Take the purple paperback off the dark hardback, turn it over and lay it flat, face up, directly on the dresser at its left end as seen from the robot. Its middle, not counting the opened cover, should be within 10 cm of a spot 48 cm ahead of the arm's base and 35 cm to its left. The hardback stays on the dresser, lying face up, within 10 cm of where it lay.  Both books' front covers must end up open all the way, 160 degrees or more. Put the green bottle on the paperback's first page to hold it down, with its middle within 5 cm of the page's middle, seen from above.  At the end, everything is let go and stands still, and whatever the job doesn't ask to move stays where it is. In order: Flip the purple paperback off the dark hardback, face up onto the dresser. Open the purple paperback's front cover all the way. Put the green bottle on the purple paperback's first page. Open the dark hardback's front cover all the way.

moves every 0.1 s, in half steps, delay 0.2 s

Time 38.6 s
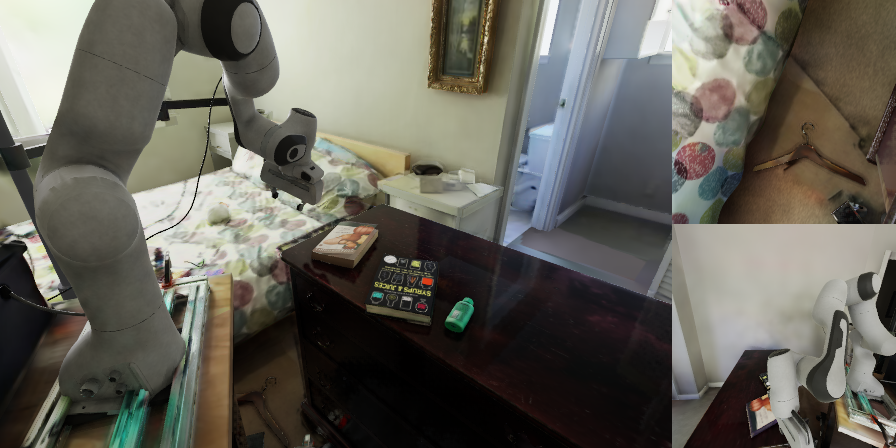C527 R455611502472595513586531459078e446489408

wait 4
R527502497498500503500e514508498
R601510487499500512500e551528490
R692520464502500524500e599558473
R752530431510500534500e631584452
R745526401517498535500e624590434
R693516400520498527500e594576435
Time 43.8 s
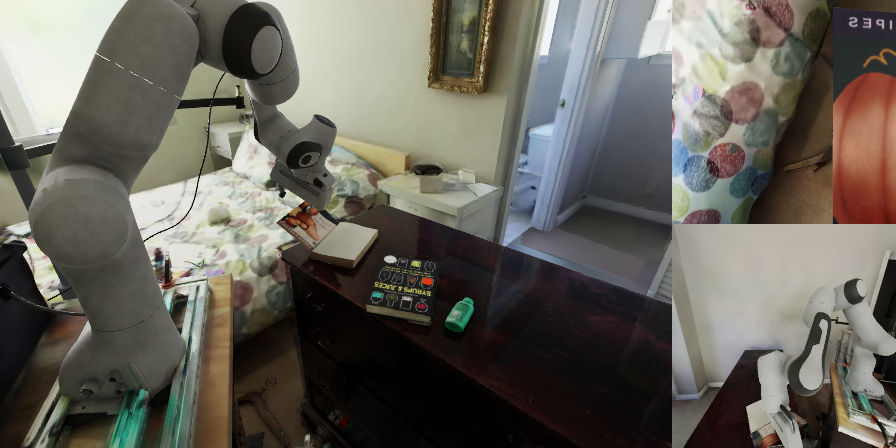C527 R458614505459590518581544462078e453494408

R493536507
R495520506
R496510505
R502484504
R504466501
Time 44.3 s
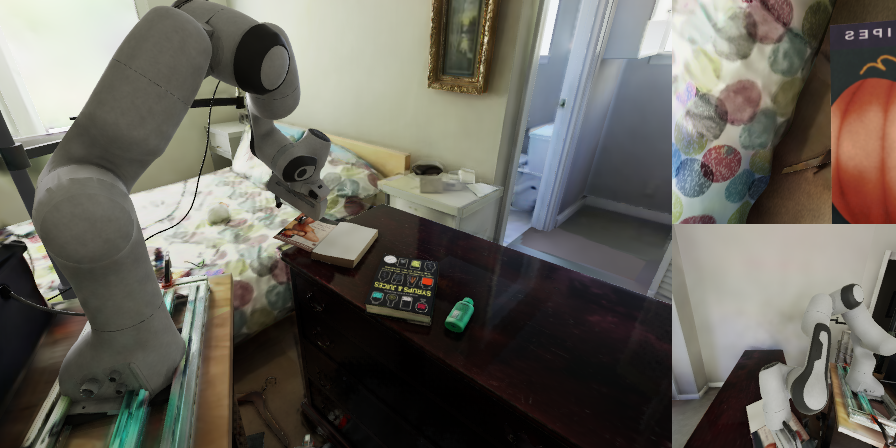C527 R455622507459590517581544462078e454499412

R507434497
R507418493
R505448494
R498486496
R496512499
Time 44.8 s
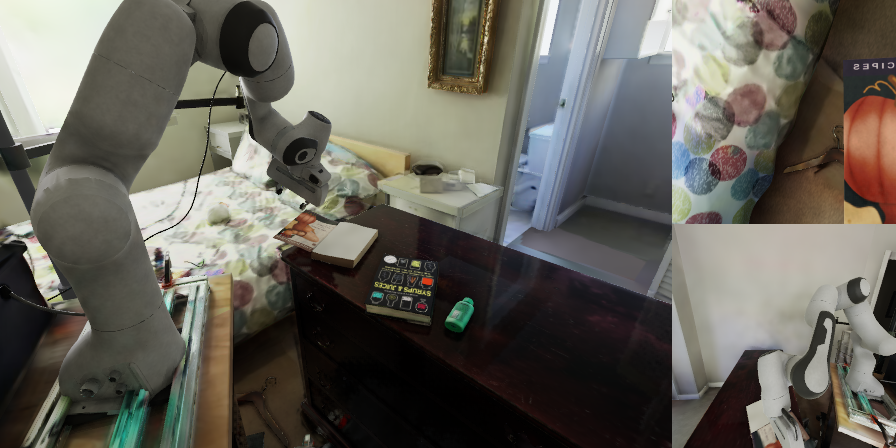C527 R457609507460590517581543462078e451493408

R499506504
R500498503
hold
hold
hold
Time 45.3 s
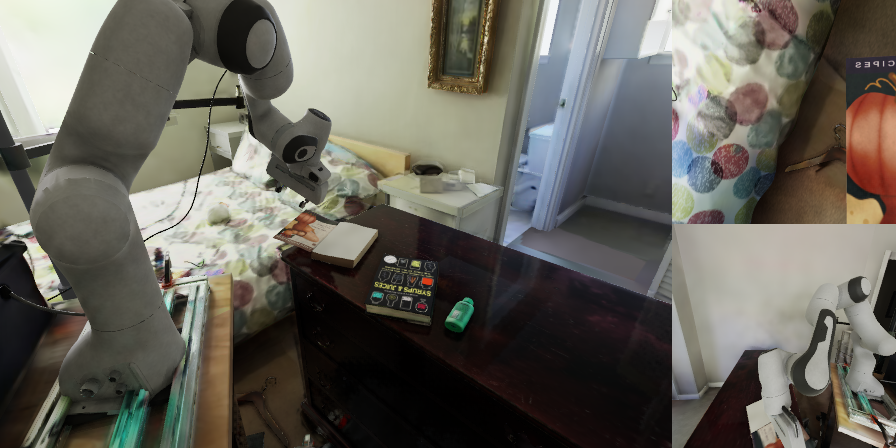C527 R456609507460590518581544461078e452492406

R542506483501502496500e506500492
R647518433499508484500e523498472
R776528347496516472500e545496441
R698520377496510482500e536498454
R709514328491512481500e535498444
R747506247484518471500e528492434
R713504271486514478500e529494437
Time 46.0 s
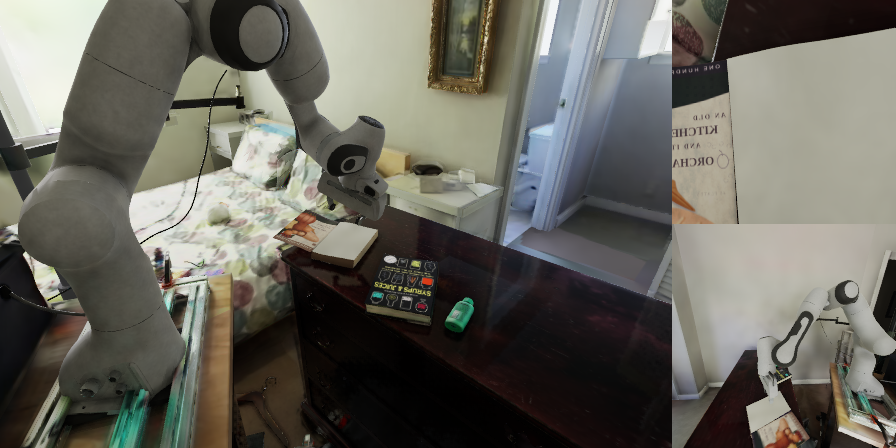C527 R499614481474595519583532454078e458492397

R667500236485510487500e530498425
R630488239478514482500e511494444
R608486269483512485500e509492447
R565488295489506495500e509496443
R524492412491504496500e501498486
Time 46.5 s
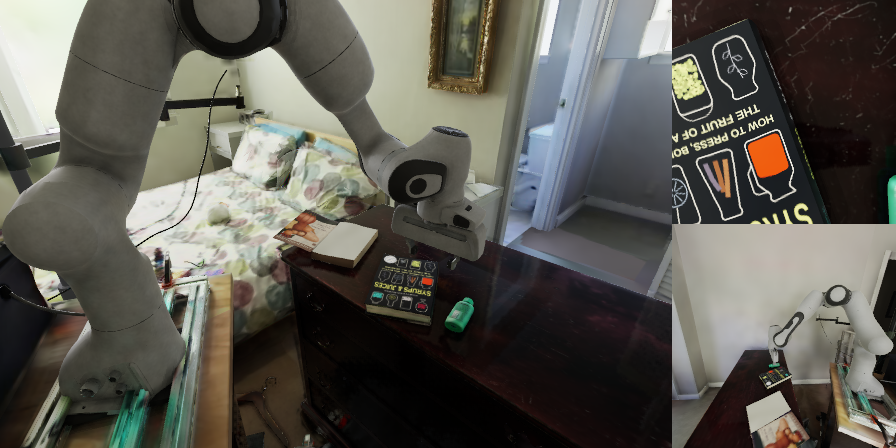C527 R551612409497600505578505438078e463490381

R522492422492504497500e501498488
R505498469
R496502522
R498502513
R501502491
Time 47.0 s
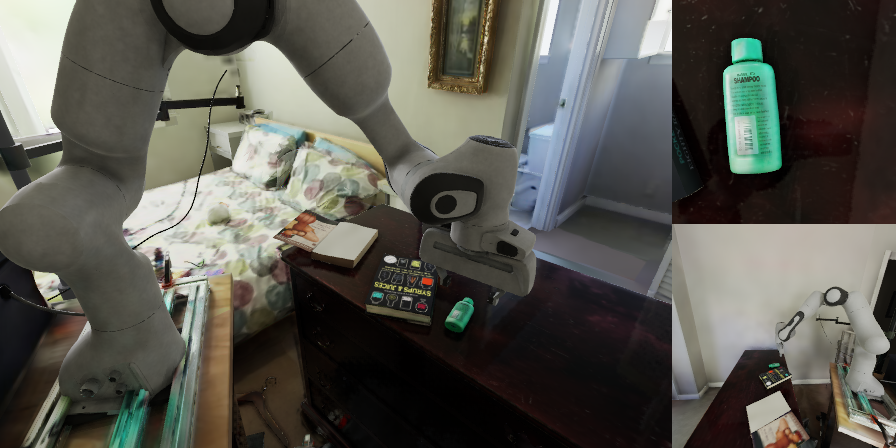C527 R557611388500600500577500436078e464489373

R500502493
R499502504
R499502504
hold
hold
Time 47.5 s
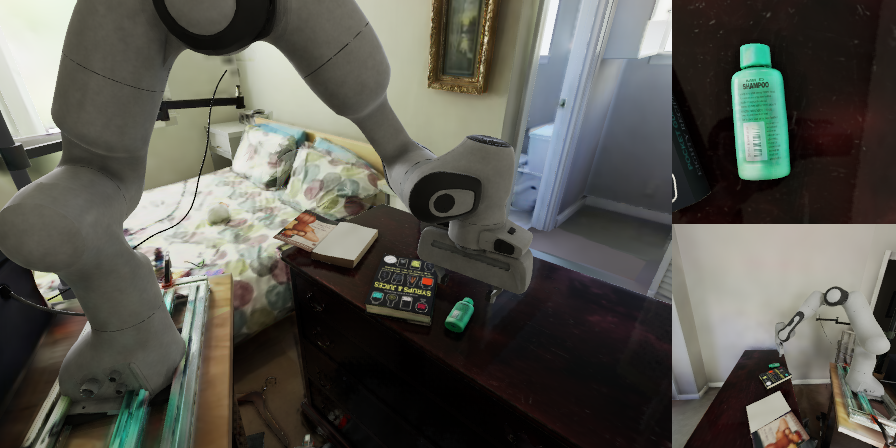C527 R557611388499600500577500436078e465489374

R507520515500498500495
R511538533500494500495
R514552545498492499493
R517550542498492499493
R515546533498494499495
R513548529500494500496
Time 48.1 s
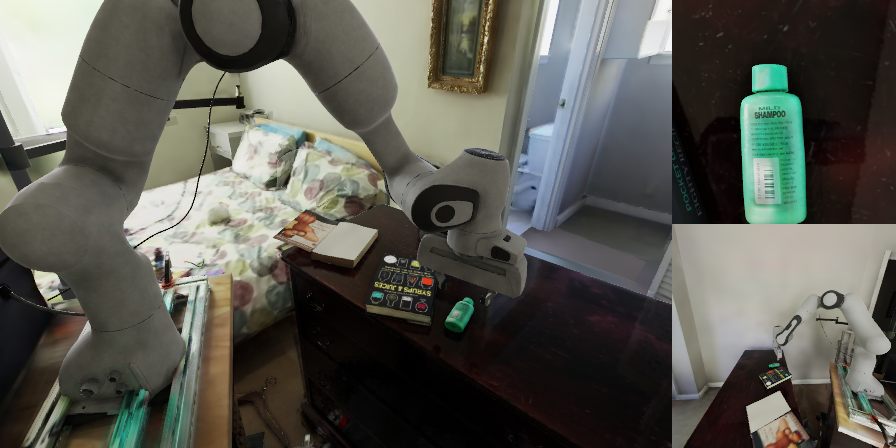C527 R558618394499600500579501439070e469494376

R508550520500496500493
R505548511
R503542502500498497505
R502540501
R502532501
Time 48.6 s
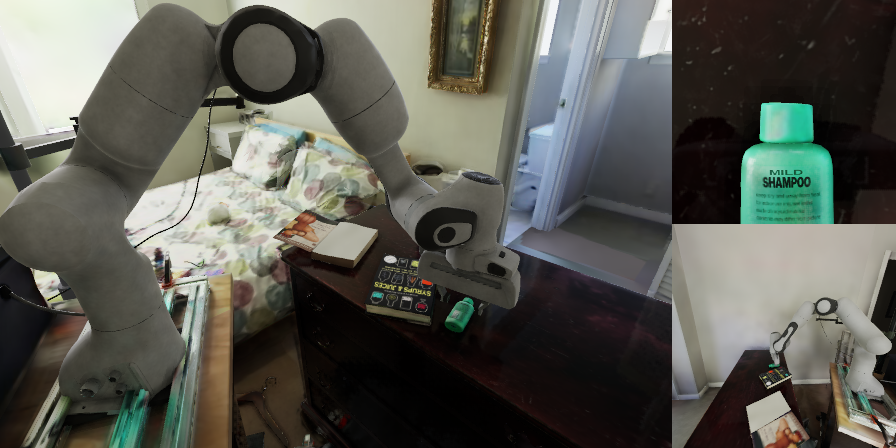C527 R560632400499600499582501442057e475504380

R503524500
R503510500500500500495
R502502501500500500495
R502498501500500500493
R500498500500500500493
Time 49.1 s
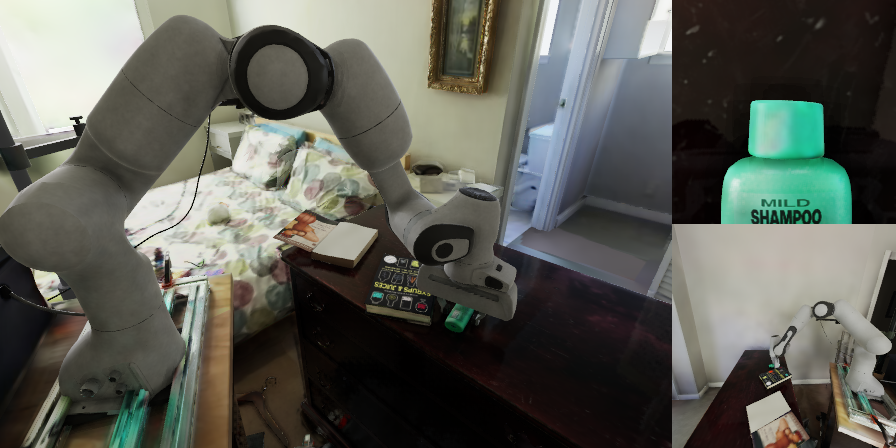C527 R561638400500600499582500442049e478508380

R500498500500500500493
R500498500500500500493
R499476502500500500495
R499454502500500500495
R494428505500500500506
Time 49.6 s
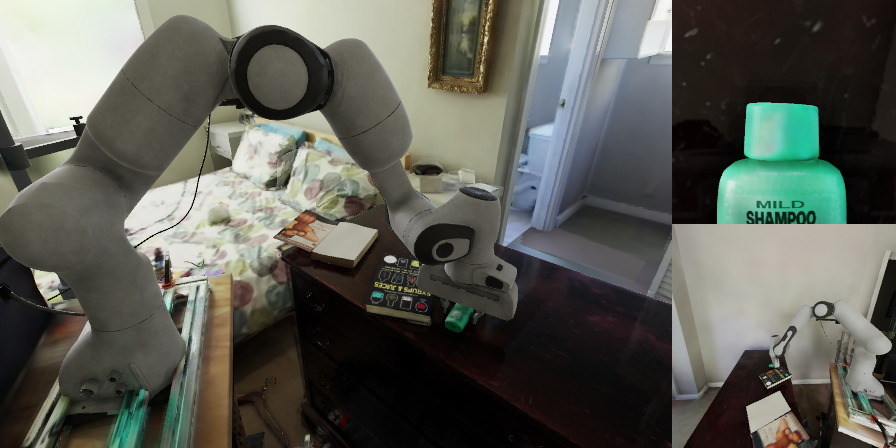C527 R561638400500600500582500442040e477507380

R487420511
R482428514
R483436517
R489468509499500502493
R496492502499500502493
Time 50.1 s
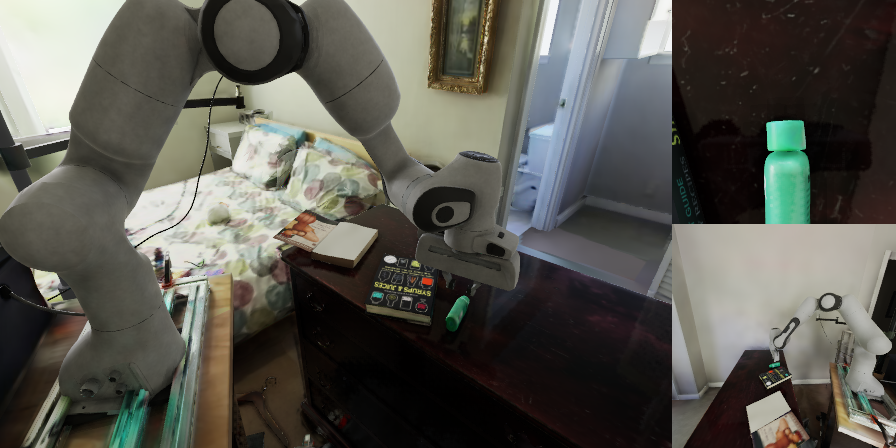C527 R559620403500600500582500443032e471497379

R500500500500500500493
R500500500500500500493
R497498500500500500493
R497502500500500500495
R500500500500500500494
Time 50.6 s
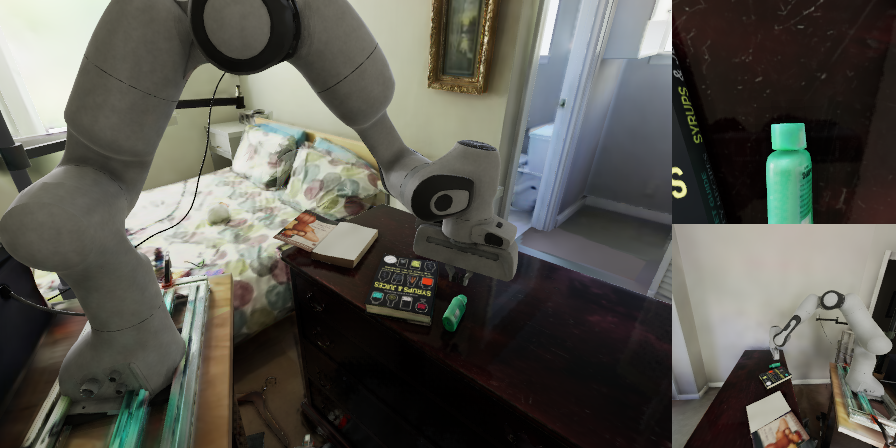C527 R558617404499600499582500442006e469494379

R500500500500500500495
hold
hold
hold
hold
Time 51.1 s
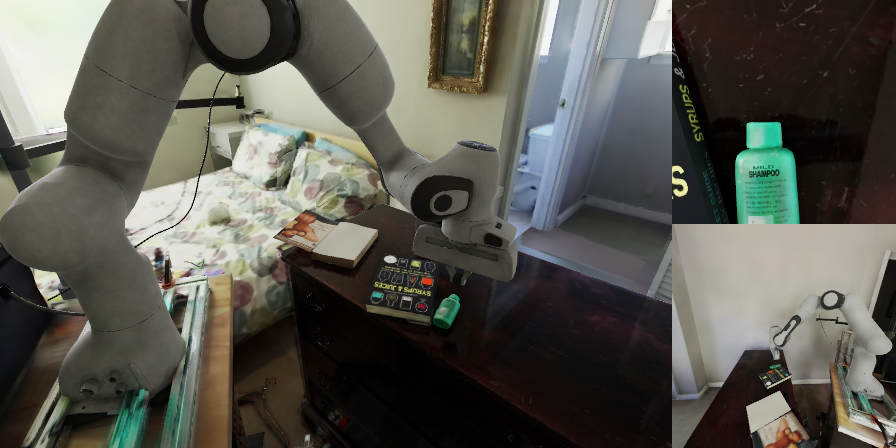C527 R558617403499600499582500442000e468494379

R490498490500500500540
R480496480500498500540
R476494472501498498540
R479494475501498498525
R483498483500500500509
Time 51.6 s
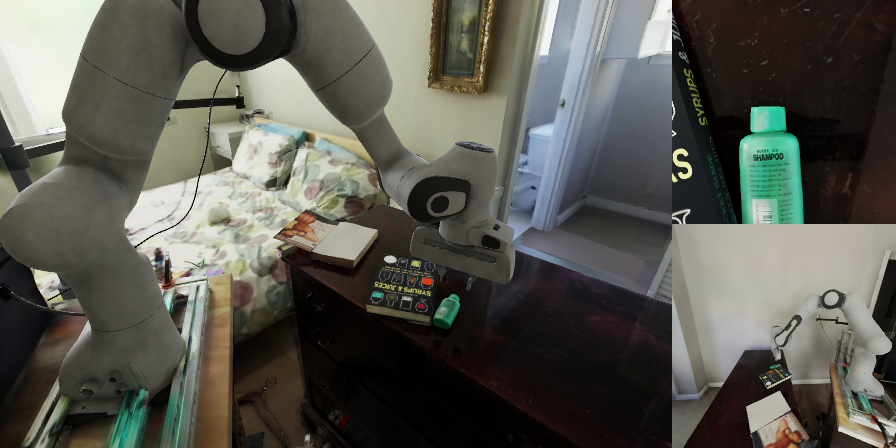C527 R556617401499600499582501443040e467493379

R487498491
R490498490
R489498487501498498500
R489498487
R490498490
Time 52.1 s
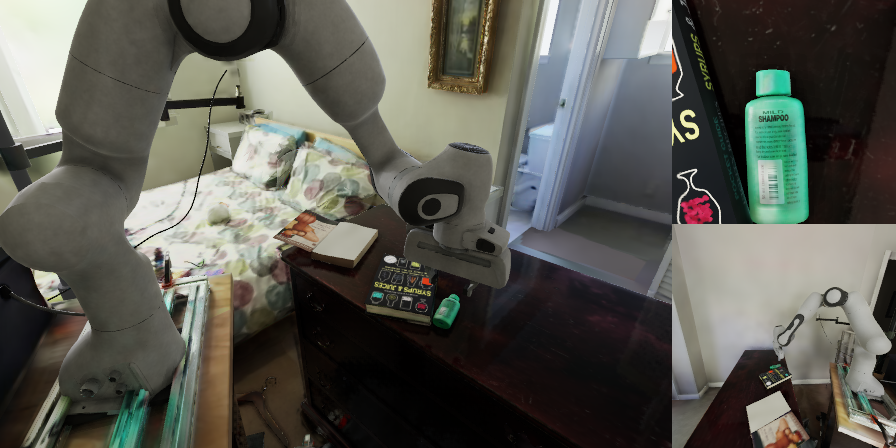C527 R552616397499600499582501443056e465490377

R490498493
R494498495
R498498496
hold
hold
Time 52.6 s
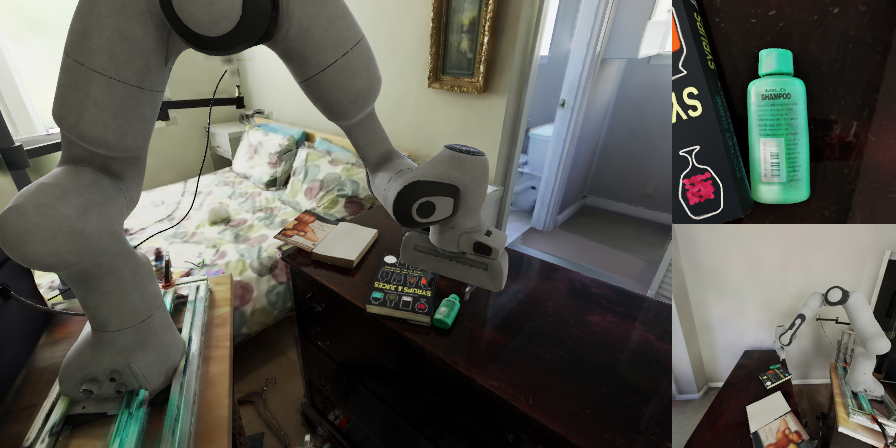C527 R550616395499600499583501444056e464489376

hold
R513510517
R525522533500498500500
R534534545
R536536543498498499500
R536530539
R535530540498498499500
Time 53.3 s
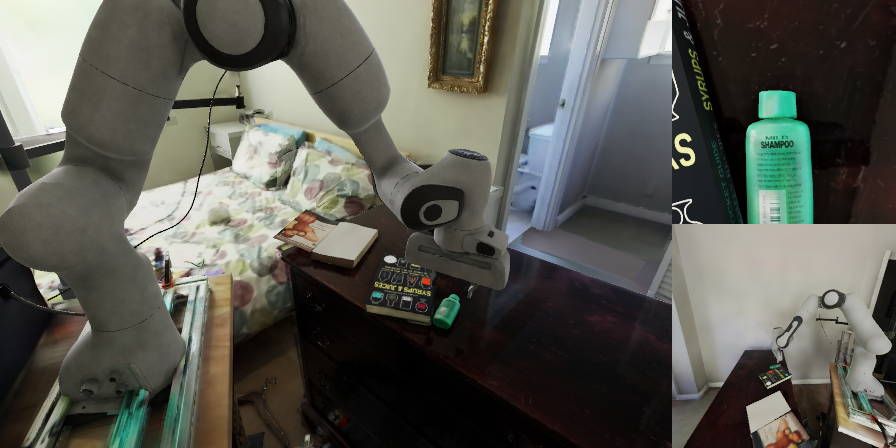C527 R555621402499600500583501445056e468494379

R533536539499496502500
R531536535
R522536521
R512536511
R503536502
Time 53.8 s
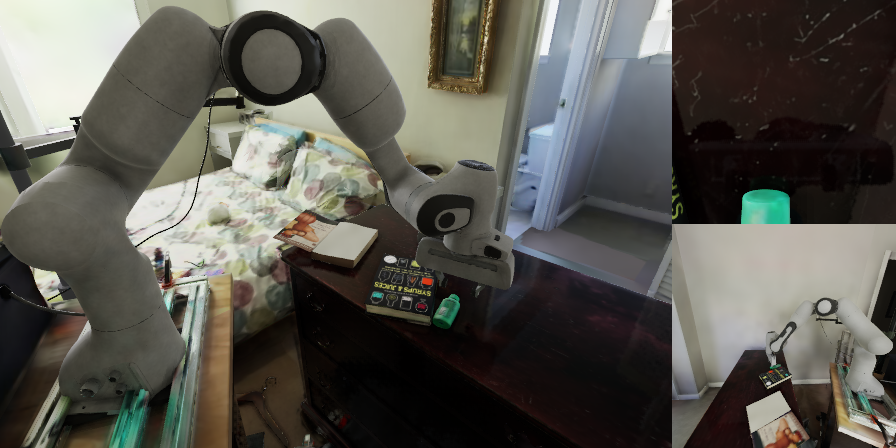C527 R562628411500600500585500447056e475504383

R504534501
R503528500
R503524500
R507512497
R509506494
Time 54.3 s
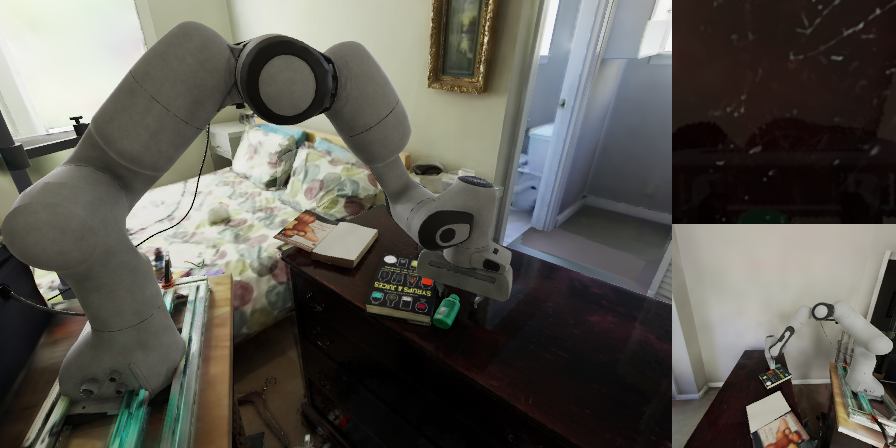C527 R563637412499600500585501447056e478511384

R511502488498508499500
R511504485500514500500
R514504481500524500500
R516502477500530500500
R513502475497530500500
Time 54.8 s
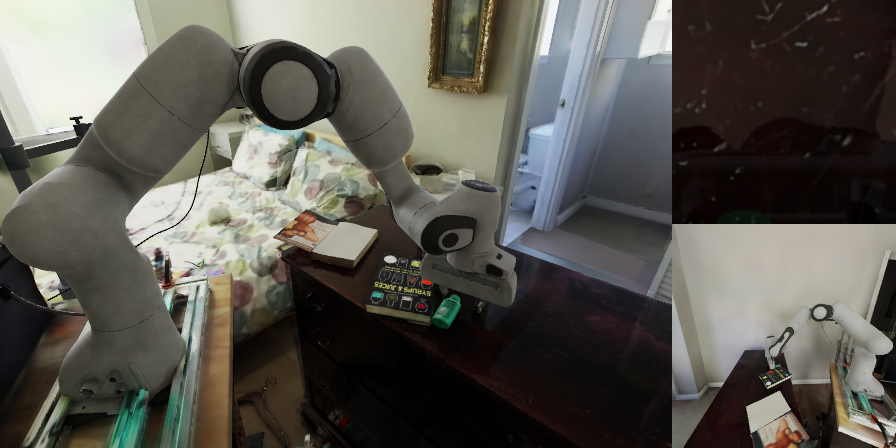C527 R565638410500600500581500442056e479512384

R511502478497530500500
R506502485499522502500
R504502491500512500500
R504502495500506500500
R501502498
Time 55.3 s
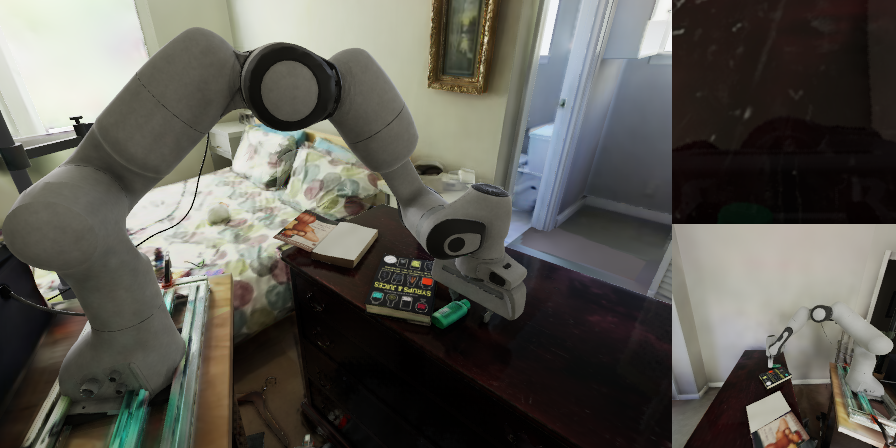C527 R568638404499600500563500422056e480513384

R495502506
R489502515
R485500511
R482498502
R478498486
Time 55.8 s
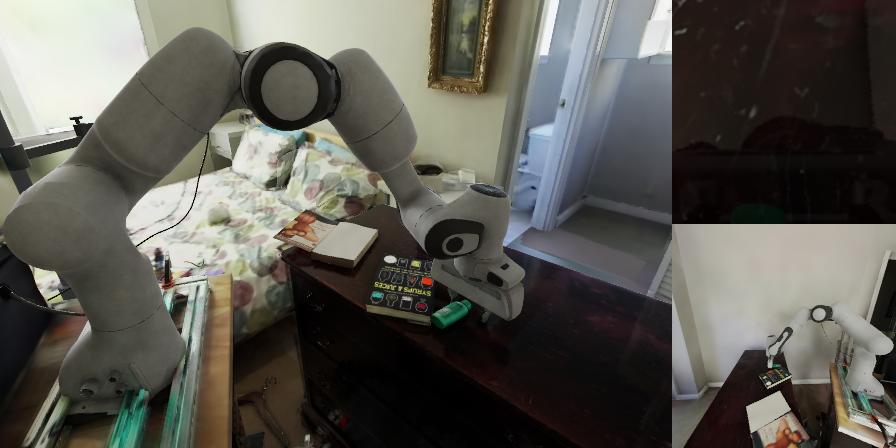C527 R566639406499600500562501421056e479513384

R479500485
R482500487
R488500489
R488500489
R488500489
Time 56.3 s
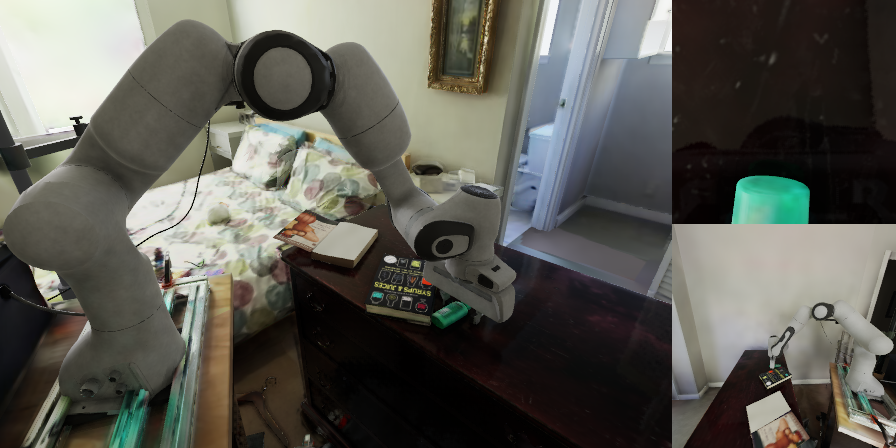C527 R562639403499600500561500421056e478510384

R487498491
R490498493
R493498493
R496500495500500500494
R497500498500500500494
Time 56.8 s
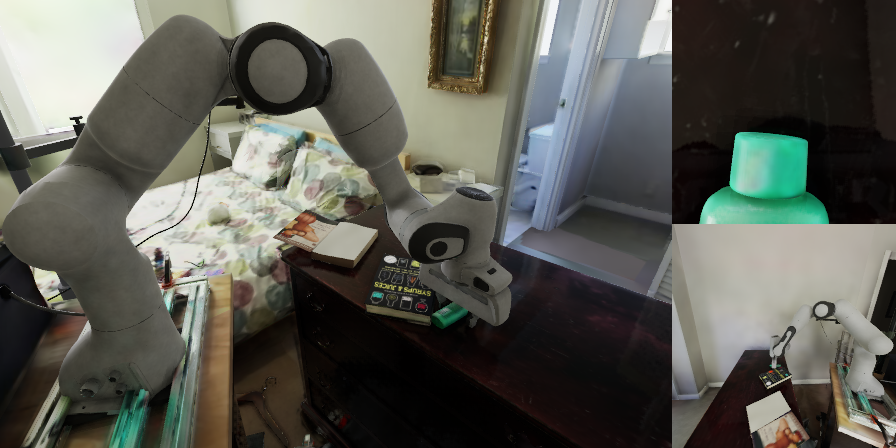C527 R559638401499600500561500421056e477508383

R500500500498500499489
R500500500498500499489
R500500500500500500494
R498500499500500500489
R498500499500500500494
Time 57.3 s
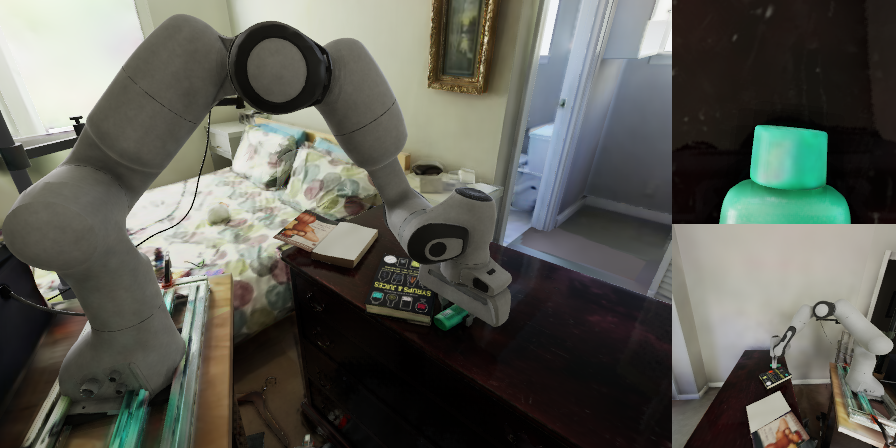C527 R559638401499600500561500421040e477507383

R500500500500500500494
R500500500500500500494
R500500500500500500504
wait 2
R501486498
R502472497
R500444500
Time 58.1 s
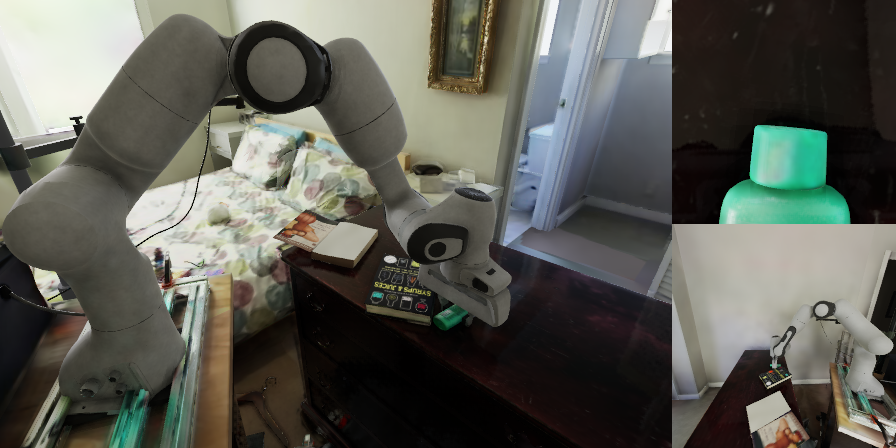C527 R559638401499600500561500421040e476506383

R496426502
R488414513
R479410522
R483450517
R492486504
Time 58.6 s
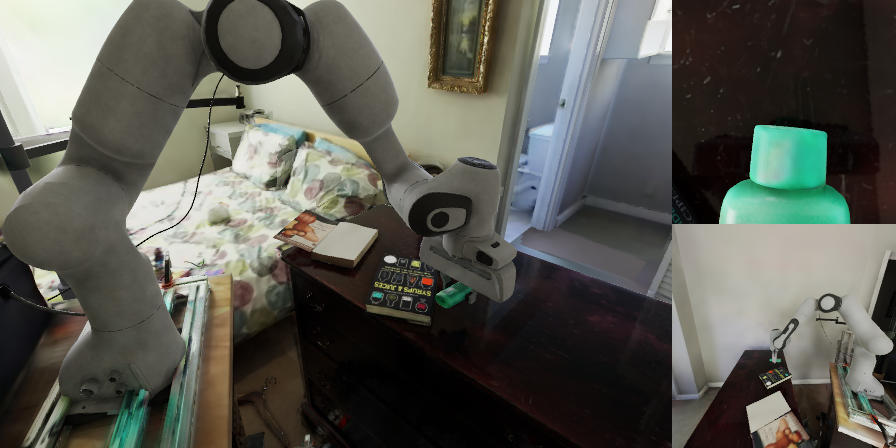C527 R558621402500600500561501421040e471498382

R502512494
R506506499
R503496502
hold
hold
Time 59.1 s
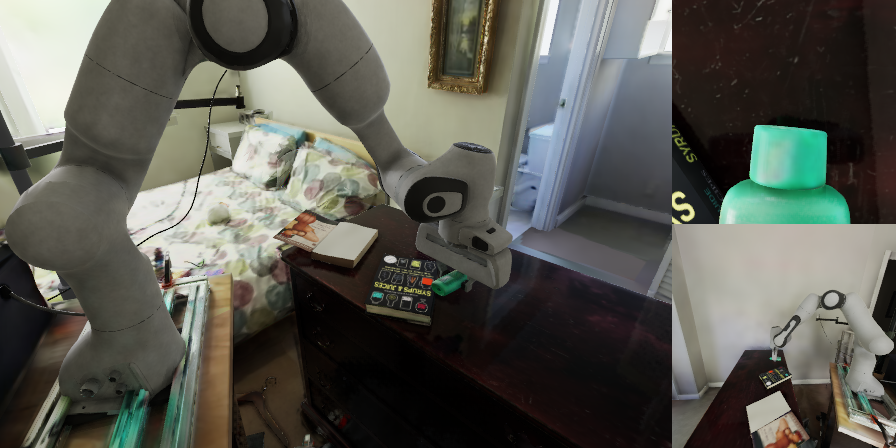C527 R557618403500600500561500421040e467494382

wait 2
R494500523500496500500e497500508
R473502579500486500500e489498529
R440502651500474500500e475496558
R403502706498464499500e460494582
R373502724498458499500e448494588
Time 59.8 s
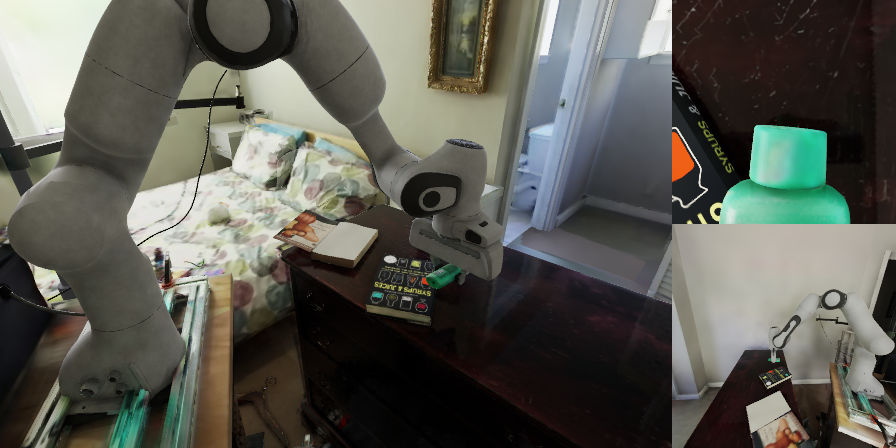C527 R553618414499600500567501426040e465494386

R350504715500458500500e439494584
R338504689501458498500e436494575
R343502656501464498500e437494560
R370502608501472498500e448494544
R426502558500484500500e470498525
